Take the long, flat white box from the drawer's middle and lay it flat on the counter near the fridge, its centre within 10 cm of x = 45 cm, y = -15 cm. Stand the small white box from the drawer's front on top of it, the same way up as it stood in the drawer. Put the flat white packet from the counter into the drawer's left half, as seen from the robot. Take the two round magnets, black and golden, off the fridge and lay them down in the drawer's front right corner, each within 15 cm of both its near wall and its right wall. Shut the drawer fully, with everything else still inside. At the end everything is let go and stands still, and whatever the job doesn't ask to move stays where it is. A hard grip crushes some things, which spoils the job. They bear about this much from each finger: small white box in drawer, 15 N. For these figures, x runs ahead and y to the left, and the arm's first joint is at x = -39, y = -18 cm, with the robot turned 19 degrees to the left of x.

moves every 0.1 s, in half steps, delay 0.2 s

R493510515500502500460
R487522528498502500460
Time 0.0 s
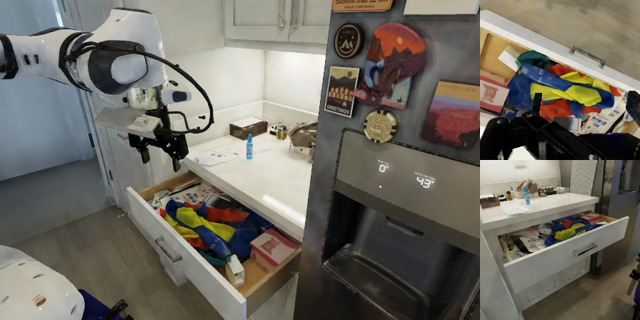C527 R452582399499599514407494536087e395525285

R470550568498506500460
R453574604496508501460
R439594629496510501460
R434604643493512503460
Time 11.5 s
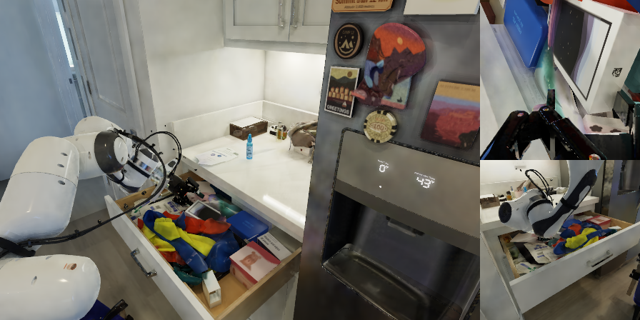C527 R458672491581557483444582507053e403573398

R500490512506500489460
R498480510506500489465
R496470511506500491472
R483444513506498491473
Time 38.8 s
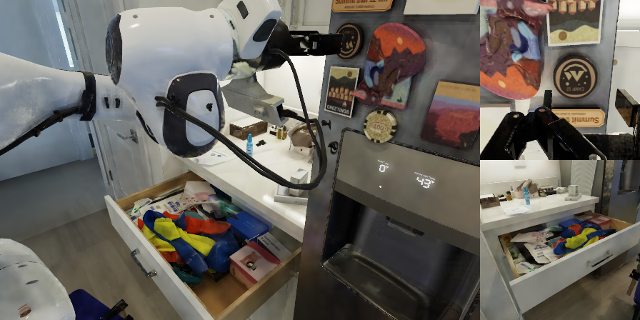C527 R540506376583500556444500583068e398523286

hold
R507500505
R515500509
R531500520
R548500529
R561496537
R568490542
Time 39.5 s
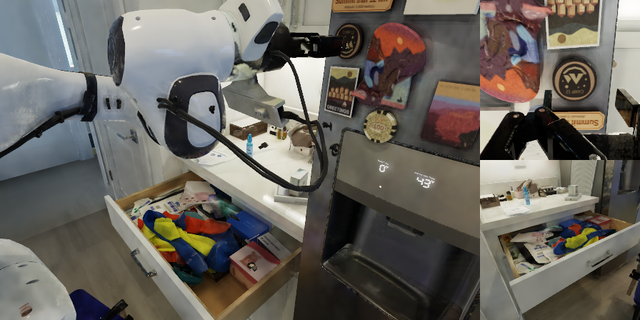C527 R542507377582501557443499582068e400523287

R566486540
R561484537
R548482527
R536480516
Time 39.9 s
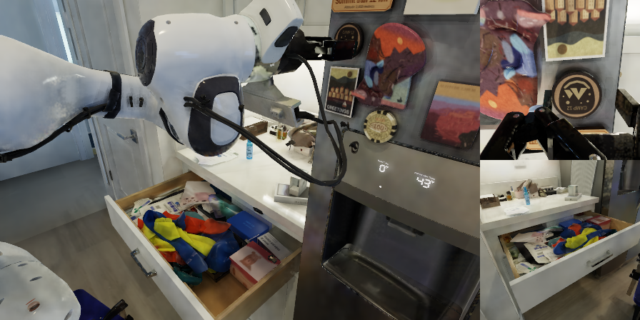C527 R548508382582501558442500582068e407521290

R525482508
R520482503
R518482503
R515484505
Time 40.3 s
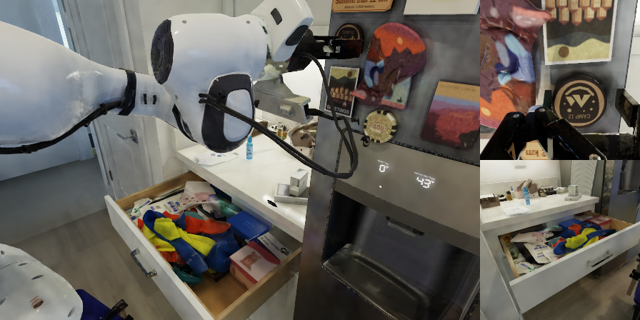C527 R551508384582501557443501582068e410520292

R513488506
R511494506
R508498503502502500460
R502500500502502502460
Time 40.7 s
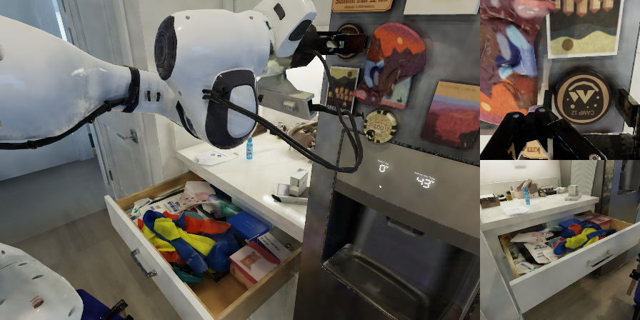C527 R552506384582500557443501582068e411519293

R498500498502500502460
R500500500500500500460
R500500500500500500460
R500500500500500500460
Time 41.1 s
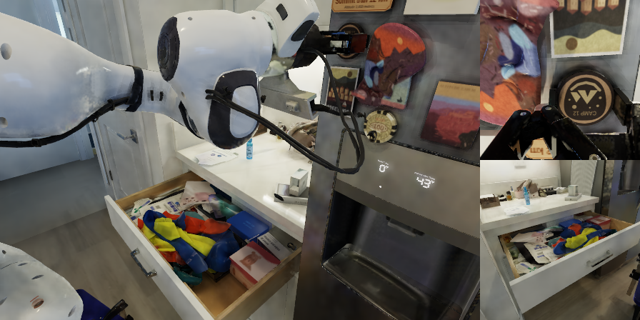C527 R553506384583500556444501583059e411519294

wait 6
R493500495
R485500491
R463500477
R443500464
R427502455
R416508447
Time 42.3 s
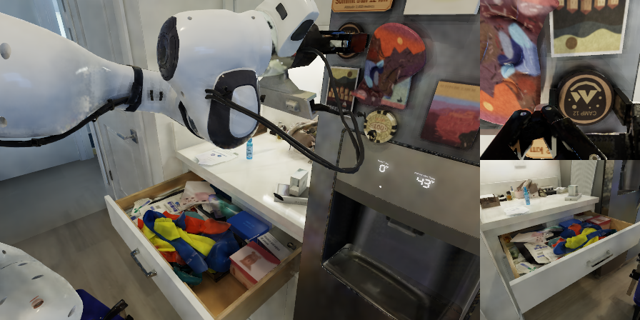C527 R552505383583499556444501583059e409519293

R425514454
R435520464499498506490
R451524477497498506490
R466524488495498507490
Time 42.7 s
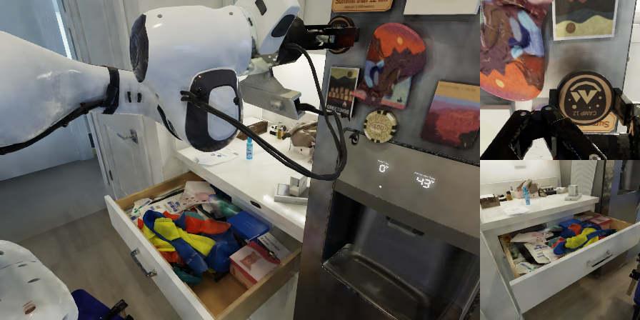C527 R545503377583496556444500583059e403521290

R473524491493498507490
R479522494493500505490
R479520494493500505490
R479520494493500505490
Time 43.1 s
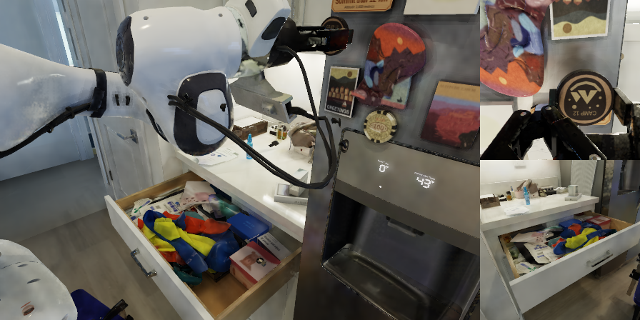C527 R543504376583497556444499583059e401522287

R481518493495500503490
R485510491
R493506495
R498502498
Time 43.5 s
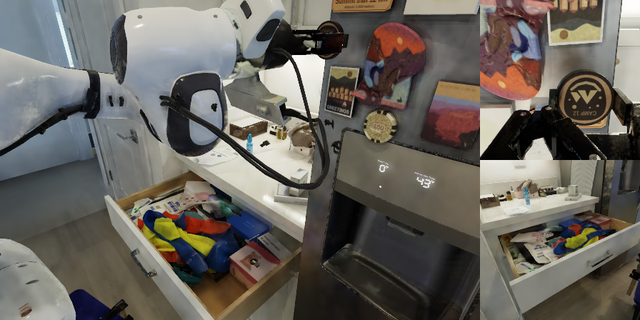C527 R541506376583499556444499583059e399523287

hold
hold
R504498503
R504498503
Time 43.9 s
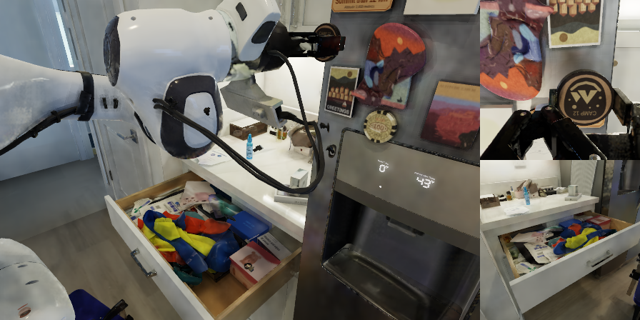C527 R540506375583500556444500583059e398523286

R504498503
R504498503
R504498503
R504498501
R504498501
R504498501
R504496501
R502496500
R502496500
R502496500
R496514501495498505490
R491534505488496510490
R474584512473490526490
R456624517461484536490
R435652521452478544490
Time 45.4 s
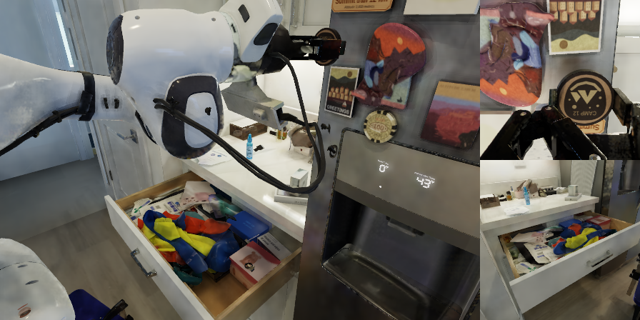C527 R541511376582507556444501583059e397524285

R419670522447474548490
R413678521446472551490
R415682520446472551490
R419682520446472551490
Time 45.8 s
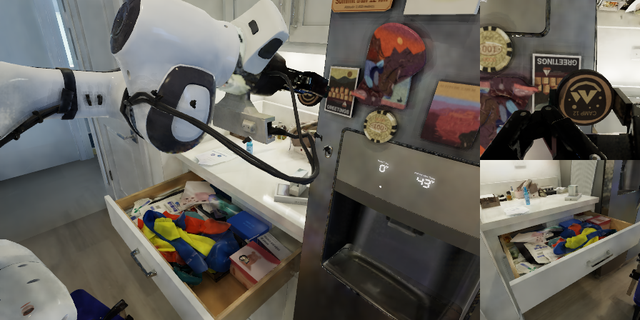C527 R534535380571542557435507576059e396527280

R423682521446472551490
R429680522447470550490
R435678521447470550490
R444672521448466544490
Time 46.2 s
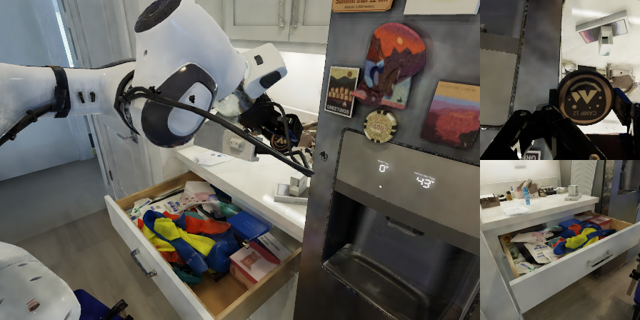C527 R523562383548573548424508564059e399527279

R450666518448464540490
R453662514452458532490
R456658510453454526490
R456654507456448521490
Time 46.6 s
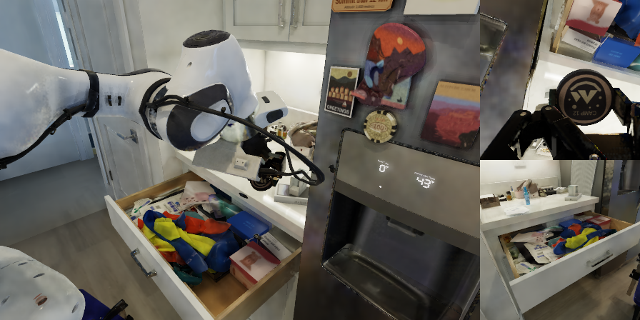C527 R513588386524592532412506547059e408523286

R455652502459442515490
R456652498464434510490
R452652494467430504490
R455652492471426501490
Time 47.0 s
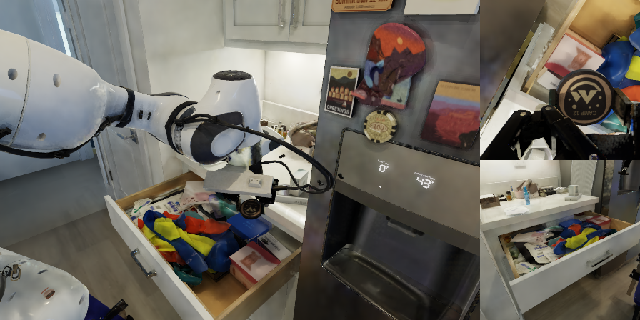C527 R507611387509598516402506518059e416519296

R459650491474422497490
R459650491476420496490
R459652491476420496490
R461652493478422496490
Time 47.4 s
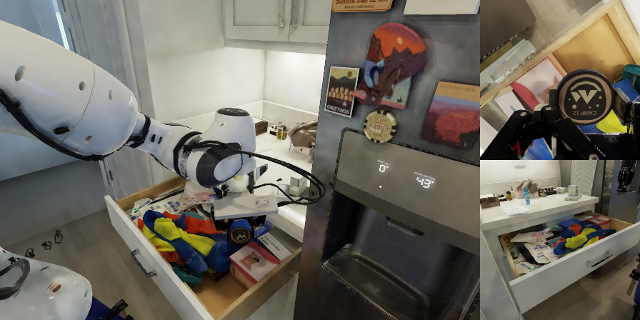C527 R500633386504600503402505479059e422517307

R463652493479426494490
R473652493481438495490
R479652492485450495490
R487652492490470498490
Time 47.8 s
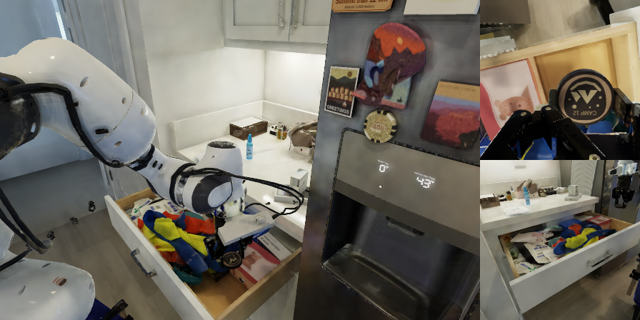C527 R494654386506600495417502444059e426517324

R497652491492482497490
R504646489495492495490
R506640487495496495490
R511610486494498497490
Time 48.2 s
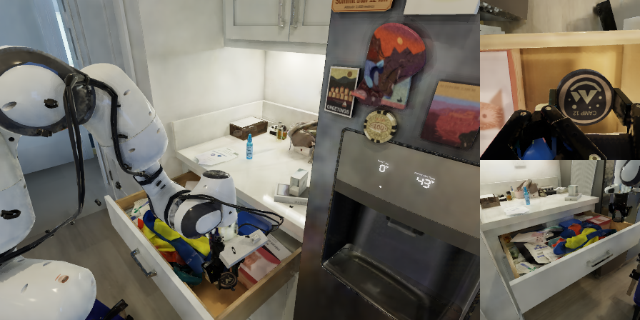C527 R491675387507600493425500433059e428522347

R514582490
R515552497
R512534502
R510516502
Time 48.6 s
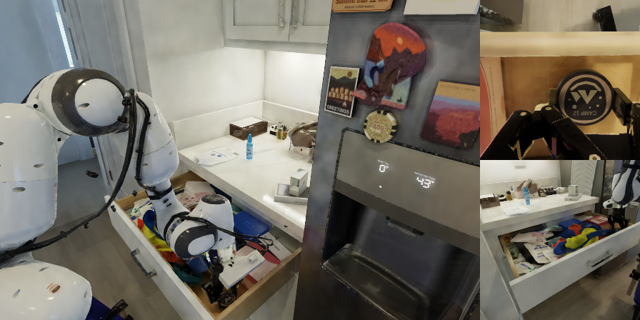C527 R491691385508599489426498432059e433530363

R506506501
R506498499
R504496499
R504496499504502499514
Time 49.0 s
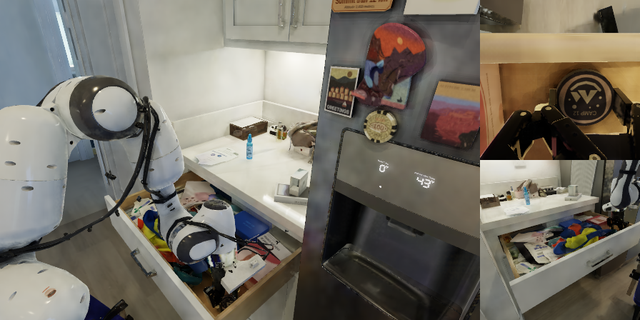C527 R492694385508599489427498432059e435533366

R502496498504502499509
R500496498504502499509
R498496498
R496496497
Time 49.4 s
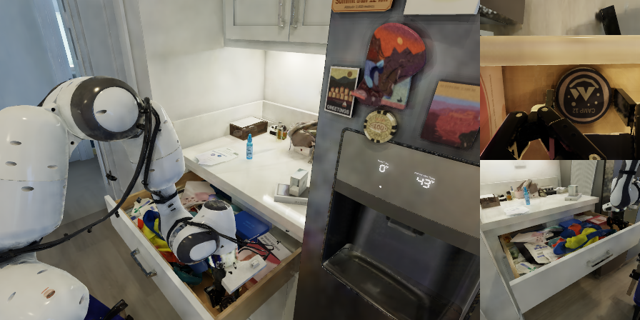C527 R493694386508599490426499433066e436533365

R494496497
R492496497
R492496499
R494494499
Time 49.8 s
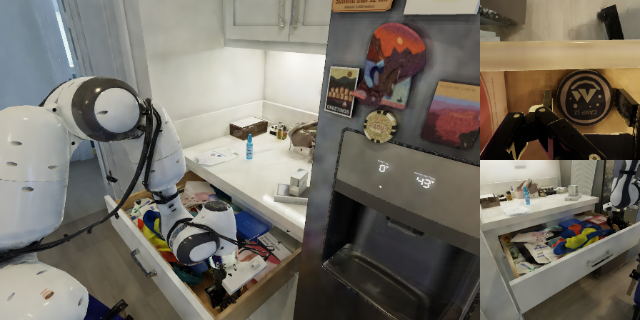C527 R493694385508599491426500433068e436533365

R498494500
R500496500
R500498500
hold
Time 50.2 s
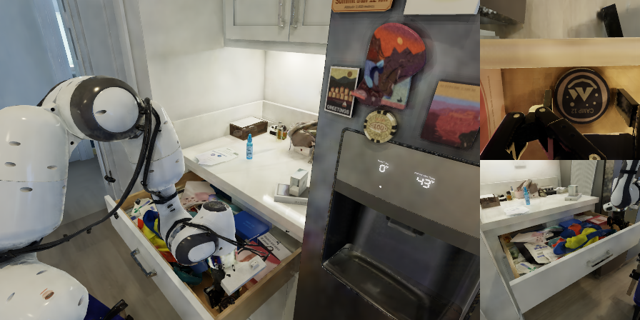C527 R493693385508599491426500433068e436532365

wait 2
R500482498
R500466498
R500418498
R494378499
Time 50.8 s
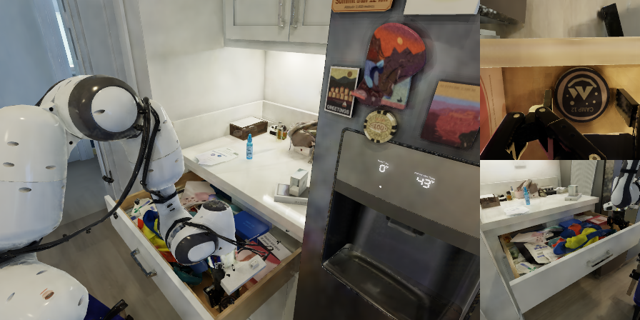C527 R493693385509599492426501433068e435531363

R487344504499504504500
R479328506503512505500
R479326504509528508500
R486330500515544509500
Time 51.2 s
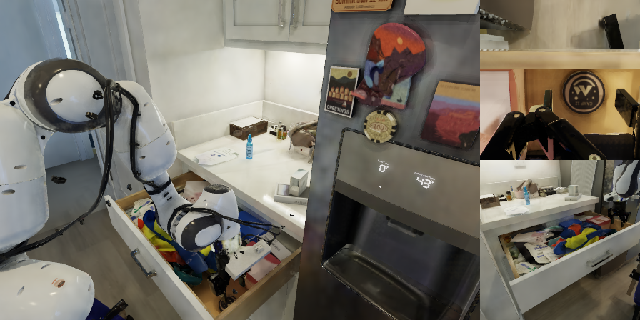C527 R497674386511599490427502432068e429523348

R502334498521560508500
R518334499523572506500
R533334498524580504500
R541334495522584502500
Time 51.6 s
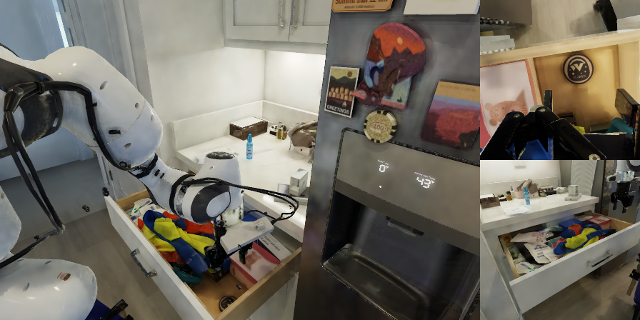C527 R496651387505600499412504452068e426517320

R544336493520586501500
R544340493518586501500
R546346490522582500500
R549352488525578498500
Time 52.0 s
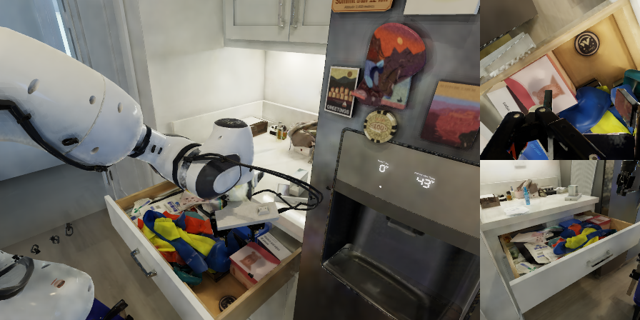C527 R503626387506599512401507491068e421518300

R552358481531572497500
R553362475534568494500
R558366470538560490500
R562368468545556486500
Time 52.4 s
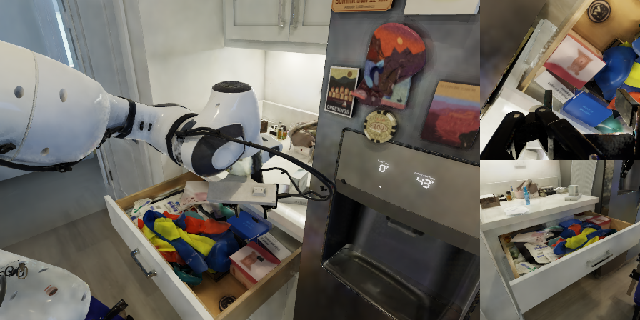C527 R511604385516595525404509527068e414521289

R571372464550548478500
R574378460555544475500
R575388454558536468500
R576394450561530464500
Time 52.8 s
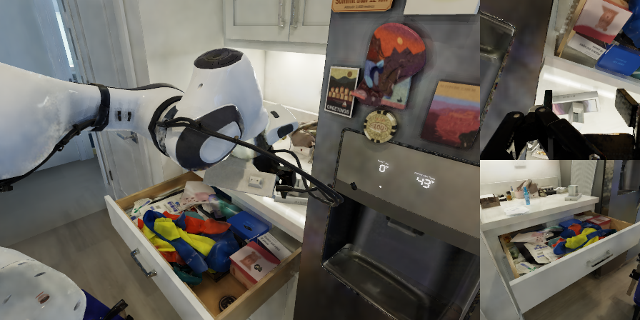C527 R523582379535584542415509552068e406526279

R579400445562526460500
R579402443563522456500
R581406443561520454500
R580408447557518453500
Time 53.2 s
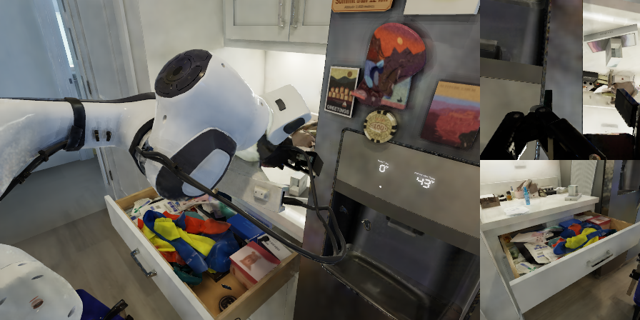C527 R536563370559555559426508567068e401532271

R572416460552512458500
R568424473545510461500
R557436486538506468500
R550448493531504473500
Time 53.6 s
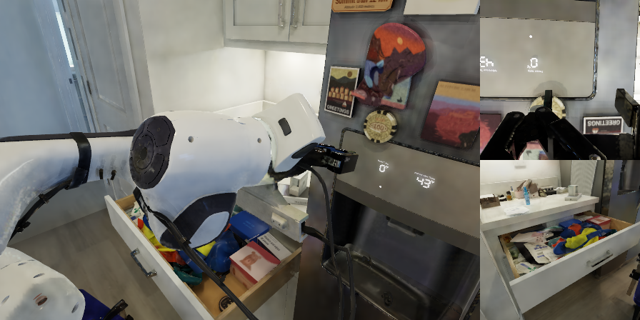C527 R547548358576520562436503577068e405538264

R540460501520500481500
R534468504513500486500
R527478511506498491500
R520486514501498494500
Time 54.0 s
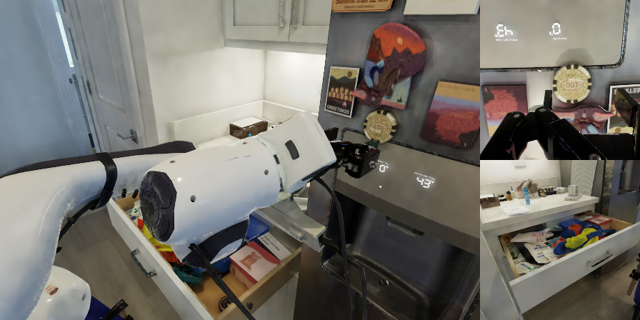C527 R551542355579504561439499579068e412541260

R517494519499496496500
R515496519497496495500
R515496521497496495500
R515496521496496497500
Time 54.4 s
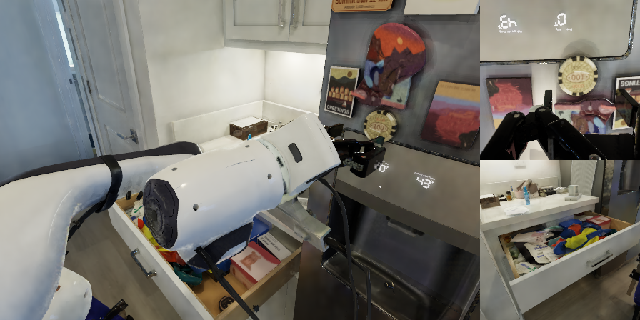C527 R552541354580500560440498580068e415542259

R515496519
R512498512
R509500506
R506504501
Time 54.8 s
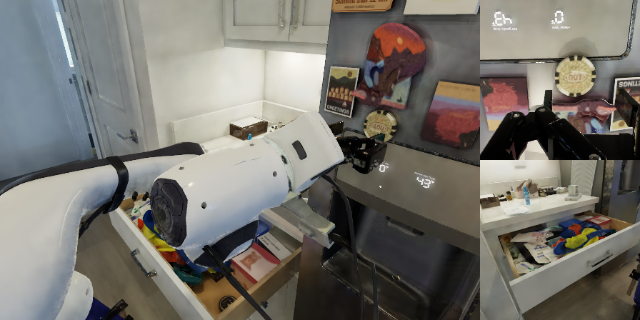C527 R554540356579499562438500579068e417543259

R502504498
R500504500
R500504500
hold
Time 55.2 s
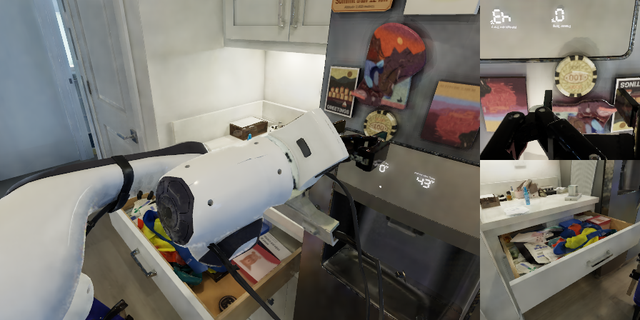C527 R555540356579500562438500579068e418543259

hold
R499502496
R499500496
R497500495
